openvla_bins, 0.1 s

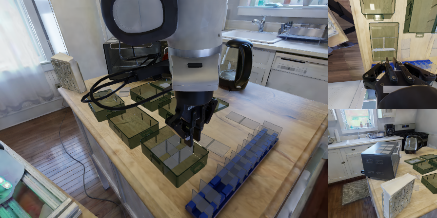R 67 69 404, 8 82 56, 79 -40 48, 22. Camera 384, -4 -84 -54

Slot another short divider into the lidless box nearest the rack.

136 132 123 128 127 128 64
